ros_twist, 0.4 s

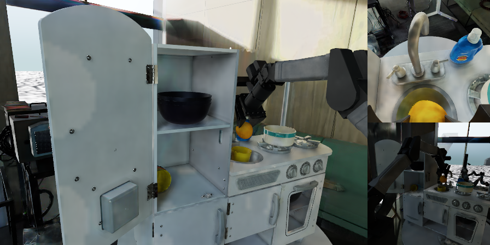R 577 -204 112, 67 -23 -71, -32 -95 0, 47. Camera 45 476 323, 78 -58 -23, -59 -81 3

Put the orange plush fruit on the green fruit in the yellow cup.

twist: {linear: {x: -0.003, y: 0.003, z: -0.058}, angular: {x: 0.03, y: 0.09, z: 0.01}}
gripper: {position: 0.042}
